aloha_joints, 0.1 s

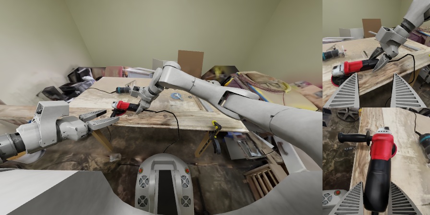R joints -10 -16 -67 -107 20 -73 33, 368 198 105, 26 52 -81, 96 -8 26, 61. L joints 138 18 -69 -160 -54 37 -37, 192 275 231, 78 -44 -45, -49 -87 0, 84. Base. Camera -103 27 552, 74 0 -67, 0 -100 0
[2.413, 0.313, -1.210, -2.793, -0.941, 0.644, -0.653, 0.70, -0.179, -0.285, -1.171, -1.875, 0.353, -1.268, 0.578, 0.51, 0.000, 0.000, 0.000]

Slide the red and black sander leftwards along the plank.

[2.413, 0.313, -1.210, -2.793, -0.941, 0.644, -0.653, 0.70, -0.206, -0.349, -1.167, -1.858, 0.442, -1.141, 0.530, 0.18, 0.000, 0.000, 0.001]
